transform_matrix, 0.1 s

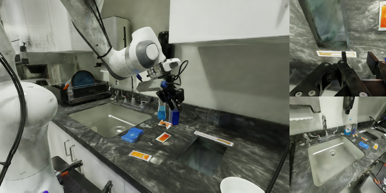R 473 -248 189, 33 -29 -90, 27 94 -21, 40. Camera -88 -480 404, 78 56 -27, 58 -81 0
matrix: -0.902 0.273 0.334 0.473 0.176 0.940 -0.293 -0.248 -0.393 -0.205 -0.896 0.189; gripper: 0.040

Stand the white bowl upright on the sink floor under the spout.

matrix: -0.933 0.233 0.275 0.446 0.152 0.946 -0.286 -0.279 -0.327 -0.225 -0.918 0.181
